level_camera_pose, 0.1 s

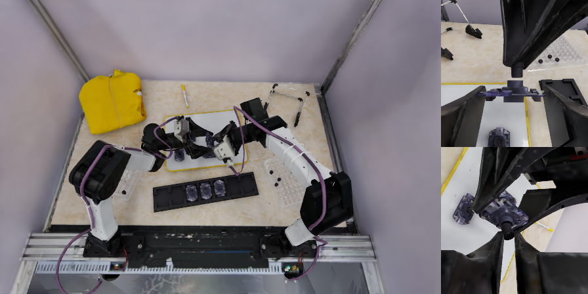R 3 737 417, -80 59 3, -48 -69 55, 13. L -23 766 423, 99 -10 10, 10 -3 -99, 64. Camera 931, 2 89 46, 100 -2 0
R501684354420559503452431555013 L494692356599490510510497401064

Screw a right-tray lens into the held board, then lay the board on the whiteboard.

R499686355420560504452431555000 L494692356599491510509497400024
